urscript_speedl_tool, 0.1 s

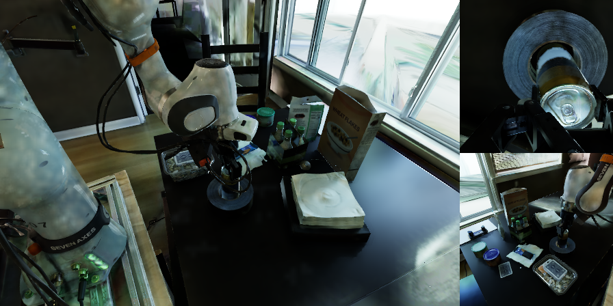R -7 498 484, 9 99 4, -43 0 90, 53. Camera 626, -1 65 76, 100 1 0

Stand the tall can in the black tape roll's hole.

speedl(in_tool([-0.005, 0.000, 0.012, 0.00, 0.00, 0.00]), a=5)
rq_move(194)
